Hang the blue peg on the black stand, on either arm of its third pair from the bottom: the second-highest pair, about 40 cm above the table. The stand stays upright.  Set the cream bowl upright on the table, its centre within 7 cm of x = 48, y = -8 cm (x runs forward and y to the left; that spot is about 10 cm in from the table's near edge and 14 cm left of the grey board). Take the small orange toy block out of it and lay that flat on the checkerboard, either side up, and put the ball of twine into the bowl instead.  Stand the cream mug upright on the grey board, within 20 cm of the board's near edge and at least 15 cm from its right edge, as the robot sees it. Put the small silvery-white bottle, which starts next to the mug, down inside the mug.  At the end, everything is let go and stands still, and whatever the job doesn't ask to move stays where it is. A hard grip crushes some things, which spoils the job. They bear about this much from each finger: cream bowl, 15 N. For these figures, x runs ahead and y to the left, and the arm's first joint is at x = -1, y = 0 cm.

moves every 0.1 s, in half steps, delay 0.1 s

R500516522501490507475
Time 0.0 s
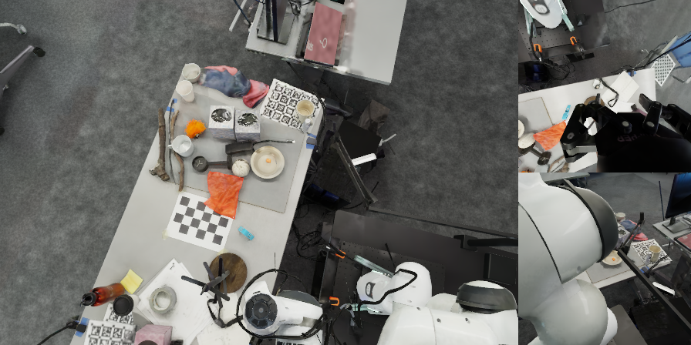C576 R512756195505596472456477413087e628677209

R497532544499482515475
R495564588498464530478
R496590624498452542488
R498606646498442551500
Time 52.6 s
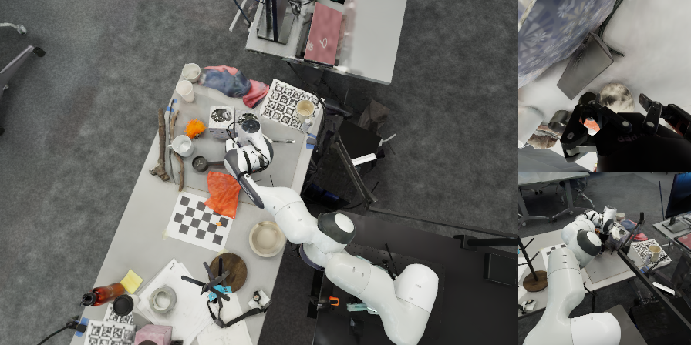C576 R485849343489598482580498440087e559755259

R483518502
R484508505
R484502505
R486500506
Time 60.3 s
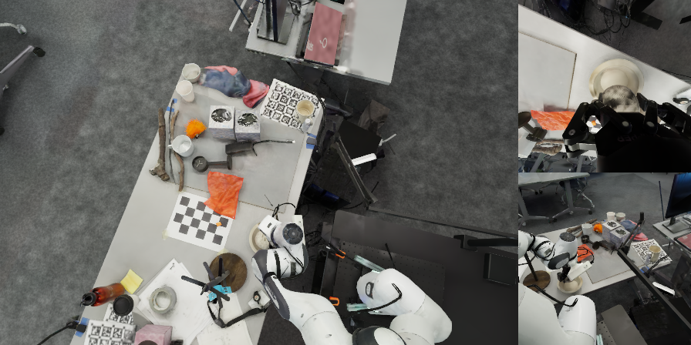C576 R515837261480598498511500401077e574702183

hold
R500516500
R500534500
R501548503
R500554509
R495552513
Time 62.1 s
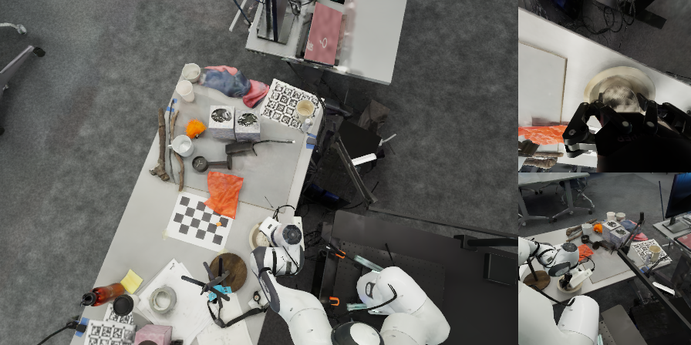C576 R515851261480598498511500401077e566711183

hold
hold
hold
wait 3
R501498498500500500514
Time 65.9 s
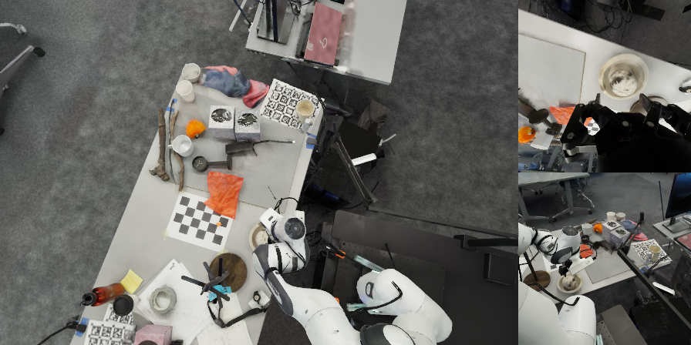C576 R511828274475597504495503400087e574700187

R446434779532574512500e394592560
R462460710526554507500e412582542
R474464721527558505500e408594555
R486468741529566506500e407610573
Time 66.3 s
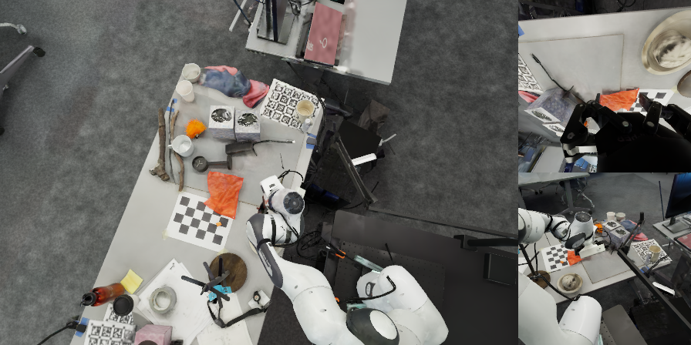C576 R506816309472593522463511408087e565707197

R501466783531578510500e402628604
R504488721527556505500e420610587
R521502730524558506500e428620611
R538514737525562509500e439630629
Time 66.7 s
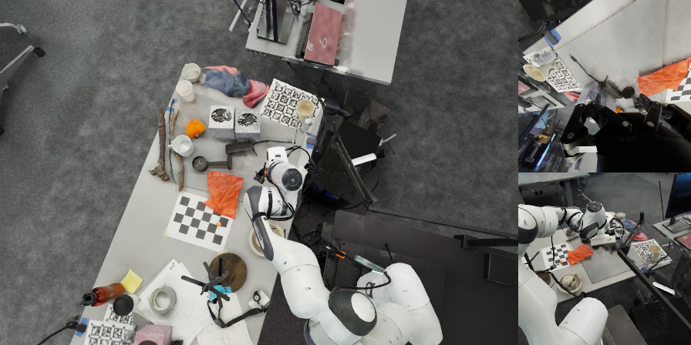C576 R510807343477588541433517427087e556717210

R557520761525570513500e451642653
R543534699519552508500e464620624
R560552696516550508500e480626636
R569568687517552511500e497628639
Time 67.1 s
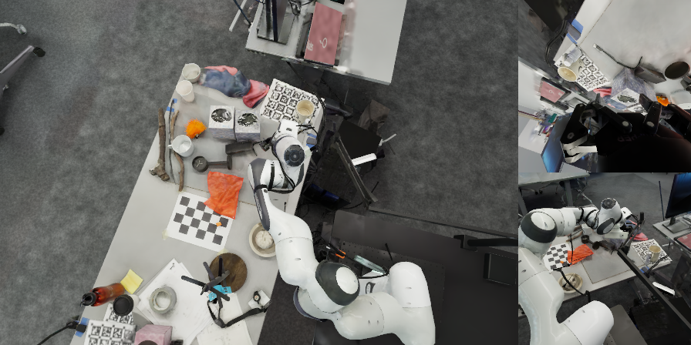C576 R519804372486583554415517451087e552728225

R586578694515554515500e513634647
R599594685513552514500e527634650
R602604667510546515500e538628642
R589606637509538514500e544616623
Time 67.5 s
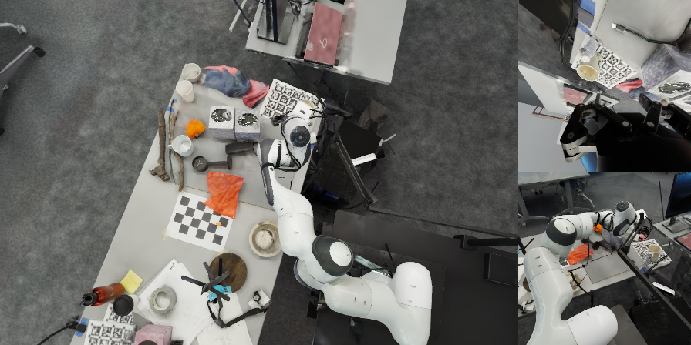C576 R537809400497579562402512481087e554742245

R564600601508528511500e541598594
R533584567504518509500e532576564
R504570536503508506500e518556539
R489556517
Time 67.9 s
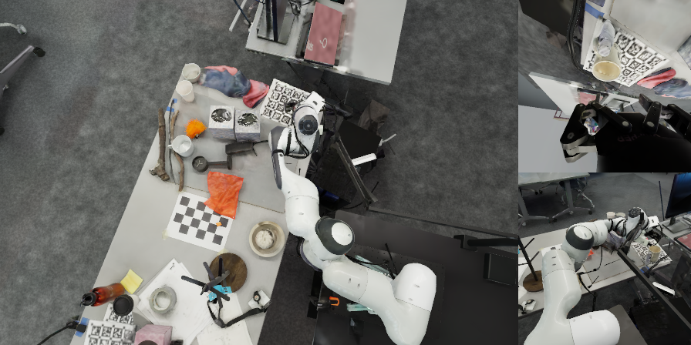C576 R548816413503577564400508495087e558751256

R486550506
R489548503
R495548502
R497550501
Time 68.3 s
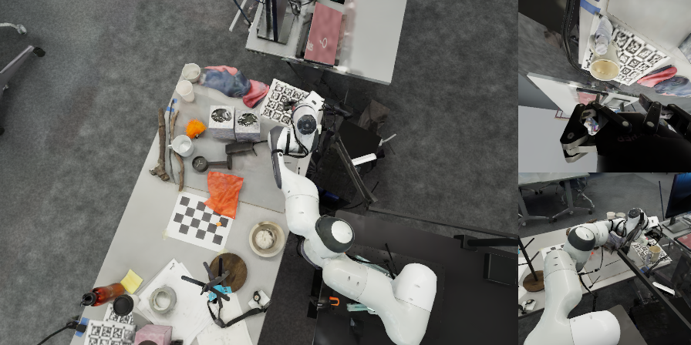C576 R546816413502576565400507495087e559752257

R498546504
R500534504
R499516506
R498502504
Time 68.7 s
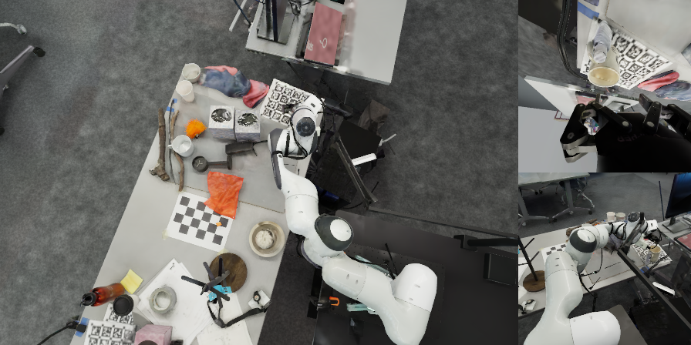C576 R546822413502576564400507495087e559755258

R496492503
R496490498
R499492497
R502492496
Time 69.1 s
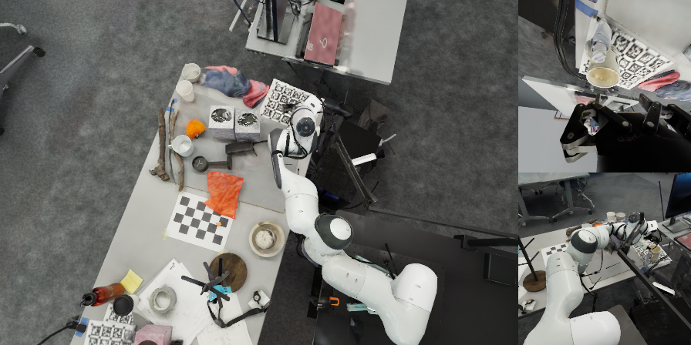C576 R545823414502576565400507494087e559756259

R502494496
R502494496
R501496494
R501498494
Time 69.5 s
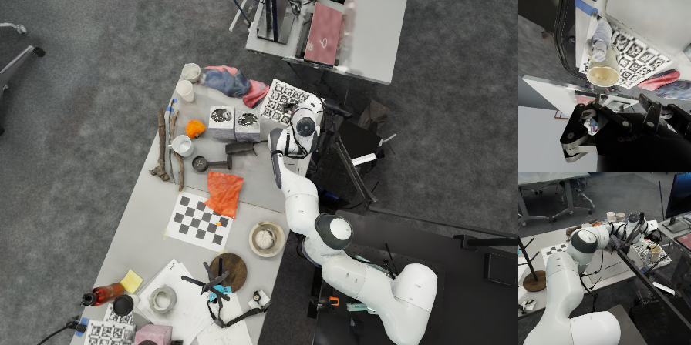C576 R545822414502576565400507495087e560756259

R501500494
R501500494
R503502495
R504504493
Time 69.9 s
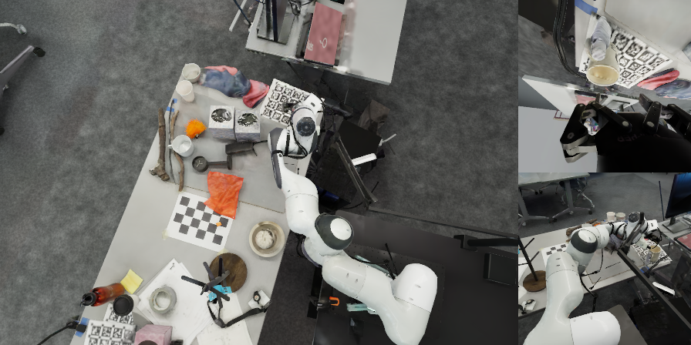C576 R545822414501576565400507495087e559756259

R504504493
R501504494
R498502495
R498502495
hold
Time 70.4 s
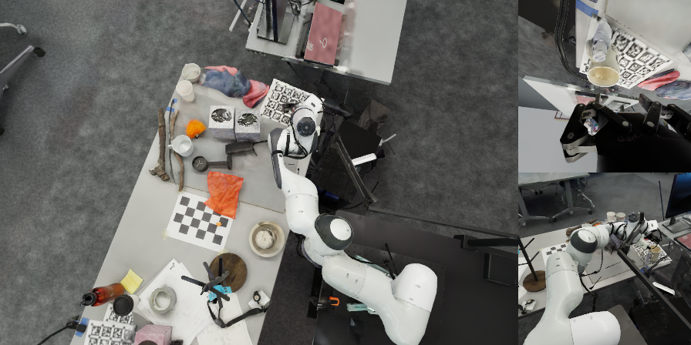C576 R546822414502576565400507495087e559755259

hold
hold
hold
hold
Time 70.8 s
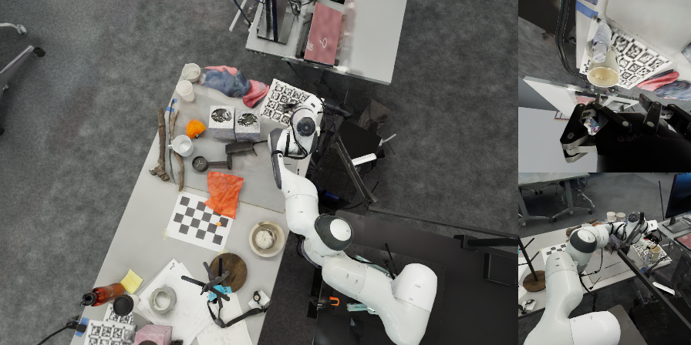C576 R546822413502576565400507495087e559755258

hold
hold
R500520504500500500460
R501538507500500500460
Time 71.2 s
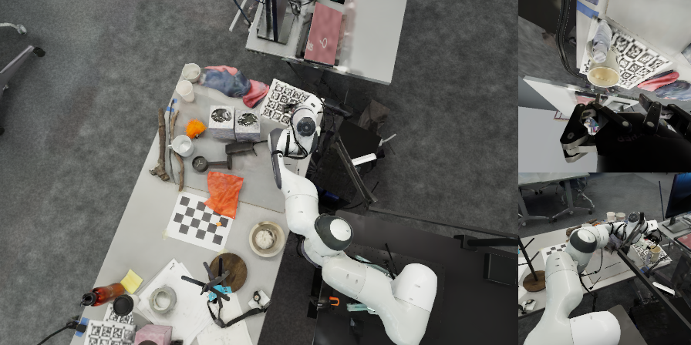C576 R546823413502576564400507494084e559755258

R502554510500500500460
R503562515503500499461
R503560520505500498471
R502560526508500497481e523540530
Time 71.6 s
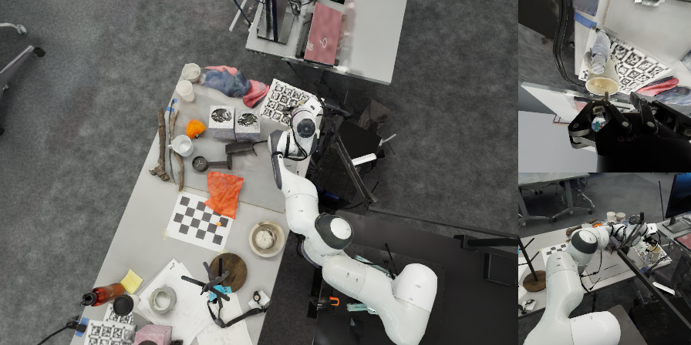C576 R546830411501579562400506494042e560757259

R499556527508500497491e523540530
R499552527508500497500
R501534528508500497500
R503518529508502497500
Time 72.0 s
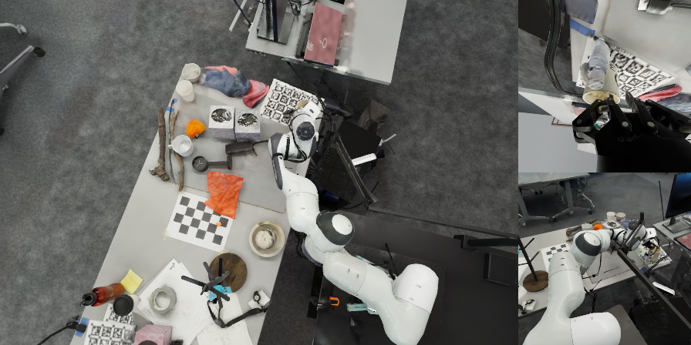C576 R546837411500579561400505494033e561759261

R503510529509502496500
R504508527509502496500
R505508525509502496500
R505510525509502496500
